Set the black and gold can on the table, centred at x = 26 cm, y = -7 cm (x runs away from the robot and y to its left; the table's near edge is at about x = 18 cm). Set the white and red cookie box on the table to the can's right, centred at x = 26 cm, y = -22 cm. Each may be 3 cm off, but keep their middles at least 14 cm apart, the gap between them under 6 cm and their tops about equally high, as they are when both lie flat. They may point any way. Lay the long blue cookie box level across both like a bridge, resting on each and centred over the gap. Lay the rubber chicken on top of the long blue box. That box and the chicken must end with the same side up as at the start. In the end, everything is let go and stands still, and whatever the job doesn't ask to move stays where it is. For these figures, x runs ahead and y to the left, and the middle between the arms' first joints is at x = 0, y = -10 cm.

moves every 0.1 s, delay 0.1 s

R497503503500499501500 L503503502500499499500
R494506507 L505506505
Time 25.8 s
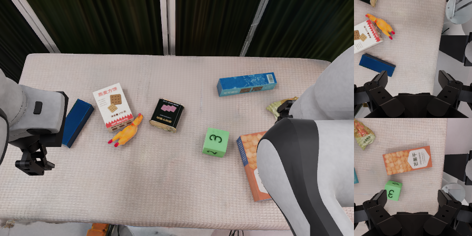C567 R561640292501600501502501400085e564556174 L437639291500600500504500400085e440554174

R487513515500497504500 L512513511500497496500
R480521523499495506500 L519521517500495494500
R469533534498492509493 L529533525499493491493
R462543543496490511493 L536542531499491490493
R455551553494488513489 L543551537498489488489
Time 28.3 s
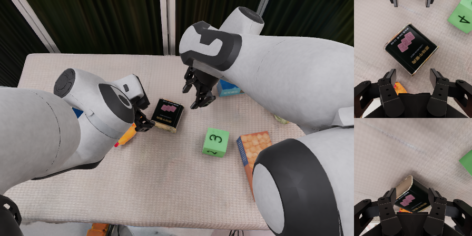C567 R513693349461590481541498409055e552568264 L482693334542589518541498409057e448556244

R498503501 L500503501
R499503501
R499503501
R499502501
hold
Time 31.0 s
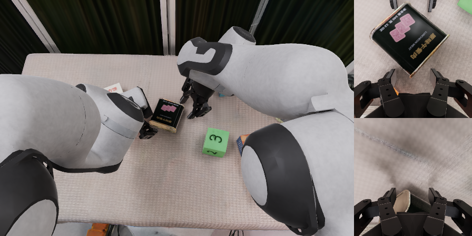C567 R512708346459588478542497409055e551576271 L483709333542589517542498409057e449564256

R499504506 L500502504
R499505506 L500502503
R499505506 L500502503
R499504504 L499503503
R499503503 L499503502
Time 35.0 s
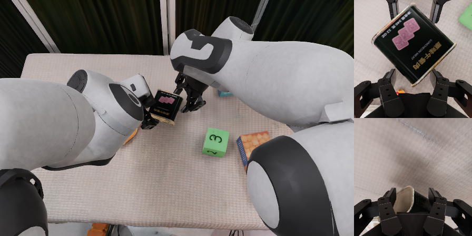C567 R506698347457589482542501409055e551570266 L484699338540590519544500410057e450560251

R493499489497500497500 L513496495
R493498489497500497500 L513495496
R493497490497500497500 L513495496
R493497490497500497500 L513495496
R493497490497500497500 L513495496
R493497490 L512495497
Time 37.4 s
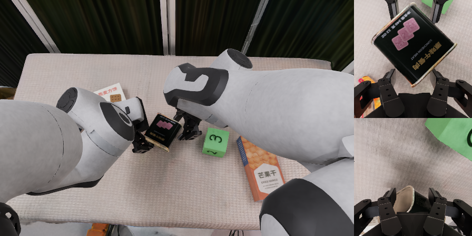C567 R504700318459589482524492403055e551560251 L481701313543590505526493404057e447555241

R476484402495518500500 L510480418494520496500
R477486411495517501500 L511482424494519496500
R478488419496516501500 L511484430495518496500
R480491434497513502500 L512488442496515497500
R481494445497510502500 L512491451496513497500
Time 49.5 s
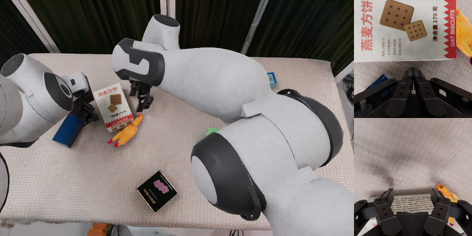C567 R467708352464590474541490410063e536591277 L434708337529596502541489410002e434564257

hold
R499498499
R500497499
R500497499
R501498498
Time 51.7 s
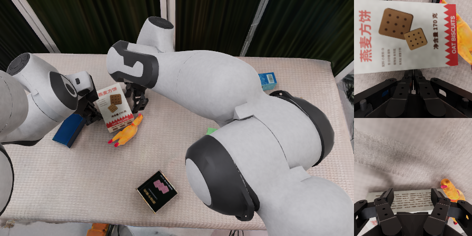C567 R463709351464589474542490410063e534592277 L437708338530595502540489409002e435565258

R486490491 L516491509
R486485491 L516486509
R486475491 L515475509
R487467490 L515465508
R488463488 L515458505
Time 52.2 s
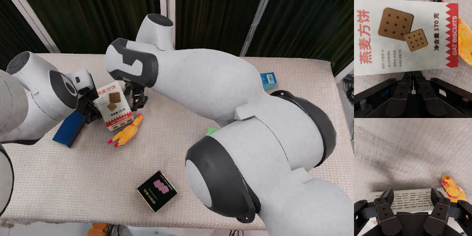C567 R462704353464590475542492409063e535590276 L437706340530595503542490410002e435564257

R489462486497501499500 L515454502
R491473484497500499500 L514462500
R493484484497500499500 L512472498
R494499483497500499500 L511486496
R496509484496500499500 L510496494
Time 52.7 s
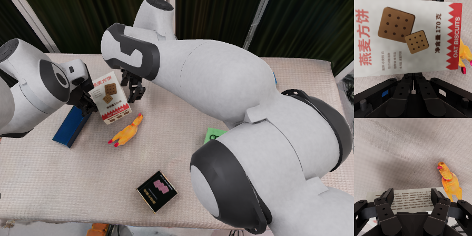C567 R462694354463590476541493409063e536585273 L437697341530595504542490410002e435560252

R496513484496500499500 L509499494
R496512487497500499500 L508500496
R495510490 L507498499
R494508491 L507497501
R494507493 L507496501
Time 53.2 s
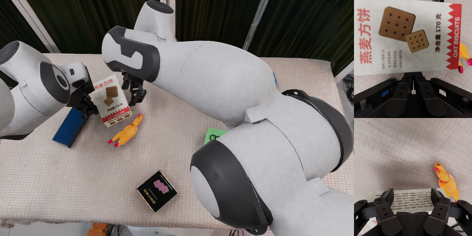C567 R463696352464590475541491409063e536585273 L438698340531595503542489410002e435560252

R494506493 L507496501
R494506493 L507496501
R493506493 L506496501
R493506493 L505496502
R492505493 L504496502
R492504494 L504496502
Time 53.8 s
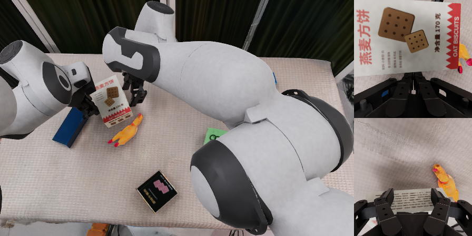C567 R463696352464590474541491409063e536585273 L438698339529596502541489409002e436560252

R492504494 L504496502
R492504494 L504496502
R492504494 L504496502
R492504494 L504496502
R492504494 L504496502
R492504494 L504496503
R492503494 L504496503
R492503494 L504496503
R492503495 L504496503
R492503494 L505495503
R491502494 L506495503
R490499494 L507492504
R489496493 L508489504
R488487493 L509480505
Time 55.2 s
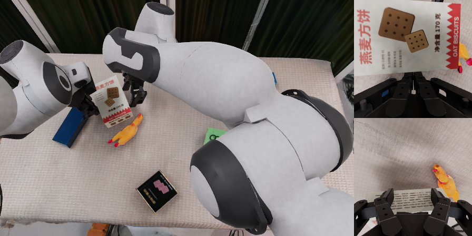C567 R463697351464590474541490409063e536585273 L438698339529596501541489410002e436560251

R487478492 L510471505
R492469487 L516463500
R497462481 L522457495
R508461470497499500500 L534456484
R518462459497500499500 L544458474
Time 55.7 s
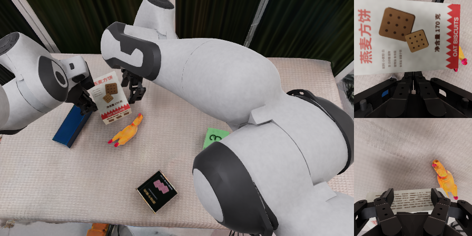C567 R463690352463590476540492409063e537582271 L438691340527596502542490410002e437557247

R530470446496500499500 L556466461499502497499
R538477436497500500500 L564473452499502497499
R545484429497500501500 L571482444499503497499
R548489425 L574487440499502498499
R549491424499501503500 L575489440
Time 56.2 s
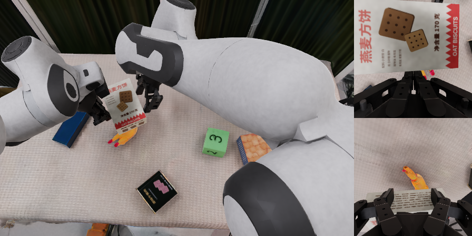C567 R482683336467590473539487409063e545566259 L456683324528596498539487409002e440551232

R548492425499501503500 L575490440501501498499
R548491426 L574490442502501497499
R547490428500501503500 L573490443502500496499
R546489429501501503500 L572489445502500496499
R546489430501502503500 L572489445502500496499
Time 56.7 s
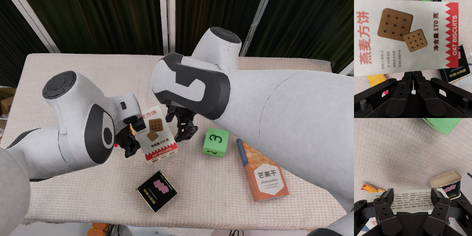C567 R505683313467590471538484409063e554554241 L480684301528596495537485408002e443548218

R546489431501502503500 L572488446502500497499
R546489432501502503500 L572488447503500497499
R544490434501502503500 L571489449503499496499
R543492436501502503500 L569490451502499496499
R537498442501501503500 L563496457502499496499
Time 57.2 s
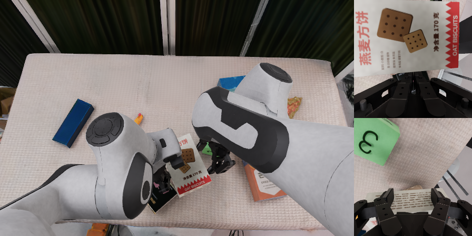C567 R527683291466589471535483408063e560548222 L502684280528596494536484408002e445547208

R532503448 L558501463502500496499
R524513459 L549510472502499496499
R519521468500499501500 L542518481501499496499
R511530479 L533527491501499496499
R505535487 L526535498500499496499
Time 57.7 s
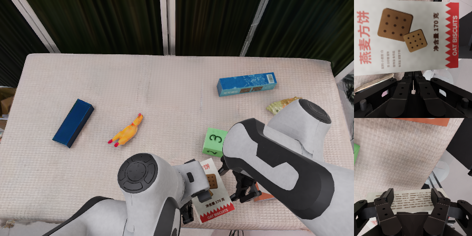C567 R540689277465589472534484407063e563547213 L514689266528596496535485408002e448548208

R500537494 L520536505500500497499
R497538498 L515537508
R495535501 L513532510
R495530502 L511528510
R495524503 L509522510
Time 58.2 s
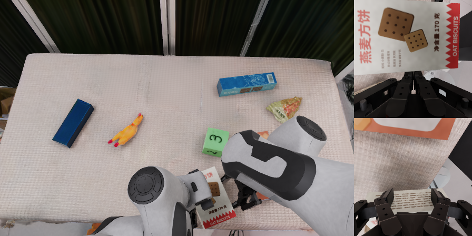C567 R542700275465590472534484407063e562548223 L516701264529596495535484407002e457550220

R495520504 L508518510
R496516505 L506514510
R497514505 L504512509
R500511506 L501509508
R502509507 L498507507
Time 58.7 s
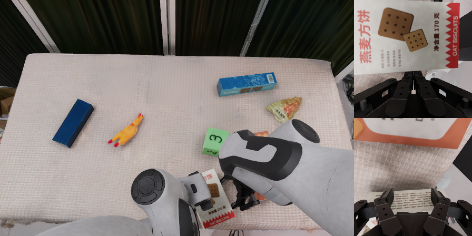C567 R542705275465589471534483408063e561550230 L516706264530595495534484407002e461552226

R505507508 L495505506
R508505509 L493504505
R510504510 L491504505
R511503511 L490504504
R510503511 L489503504
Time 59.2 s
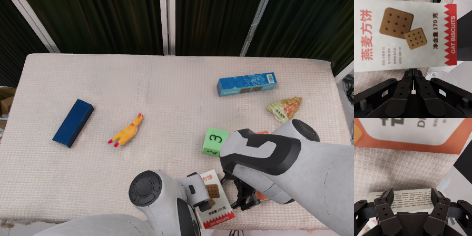C567 R543706275465589471534483408063e561550232 L516706264530595495534484407002e461553227

R510503510 L489503504
R509503508 L489503504
R508503507 L490503503
R508504507 L490503503
R508503507 L490503503
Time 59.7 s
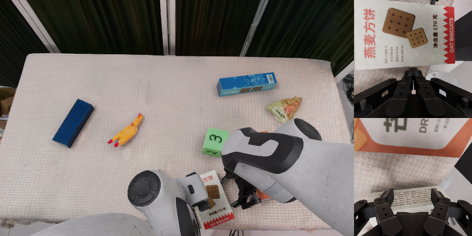C567 R544706276465589471534484407063e562550233 L515706264531595495534484407002e461553227

R508503507 L490503503
R507503506 L491503502
R506503504 L493503501
R503502502 L495503499
L498502498
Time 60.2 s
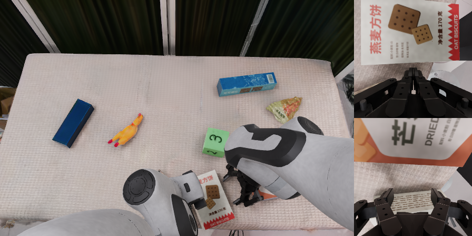C567 R546707278464589471535484408063e562551235 L513706265531595496535485408002e461553227

L500501498
R499498499
R499498499
R499498499
R499498499
R499498499
R499498499
R499498499
R499498499
R501494500 L499497500
R502491501 L498494500
R505483505 L495486501
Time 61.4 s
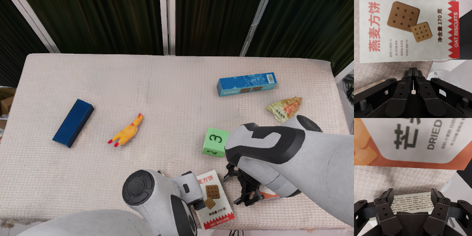C567 R546707278465589470537484408063e562551235 L513707265531595496535484408002e460552226

R509475509 L491477501
R514467519502503499500 L483466504
R517462528503504499500 L474457506500502500499
R520461541504504497500 L461451510501503501514
R522462550504504496500 L450449513501504503508
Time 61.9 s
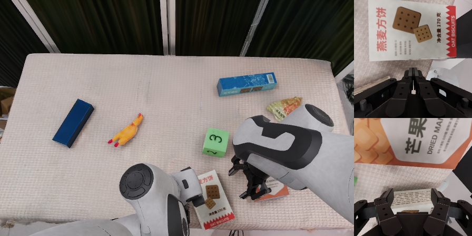C567 R551698284466590471537485408063e564549230 L510699267530595494533484407003e454550218

R523469563505505494500 L439453517502505505516
R523476572505505493500 L432457519502506506505
R523484580505505492500 L427462521503507507519
R522492585505505492500 L426466521503508508511
R521499590504506491507 L426468520503509509520
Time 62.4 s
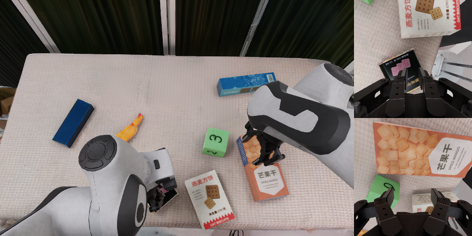C567 R559685309473595483531492405063e565550231 L488686277523597494527488404029e444548200

R520504593504506490507 L427469519503511509512
R517505595504506489510 L427468517503512509523
R514504597505506488500 L429466516503512509513
R509504597506507488506 L432464514504512510525
R504504596506507488500 L435463513504512510516
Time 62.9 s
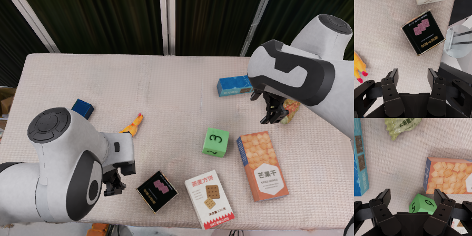C567 R567682341485599491524495403073e565556246 L462676284512599495515494401054e442549189

R500507587506506488505 L442465509504511510521
R499510578505506489500 L448468506504510509509
R499513563504505491500 L457473503503508507512
R499514552504504493500 L465478500502507506505
R500515536502503495500 L474483498501505505505e508506483
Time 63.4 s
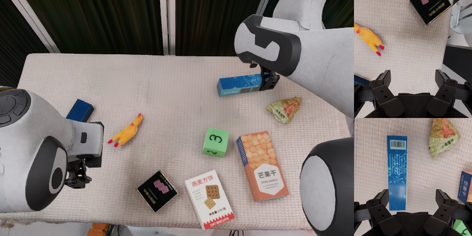C567 R567682365497600498519499402078e563564260 L446668289504600499504499400079e443551183

R499514525502503496500 L481487497501504504500e507506486
R499511516501502498500 L486490496500503504500
R498508512 L489492496500502504500
R497506510 L491492495500502504500
R497505509 L491492495500501504500
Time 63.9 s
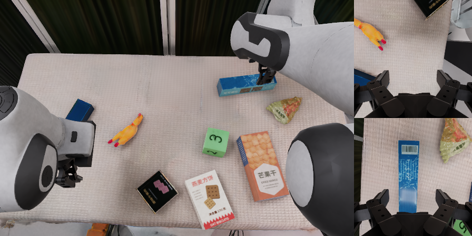C567 R568685370499600499518499402078e562568264 L444666289503600500502500400079e444552181

R497505508 L491492495500501503500
R497505508 L492493496
R497505507 L494495498
R497505506 L497497499
R498503505
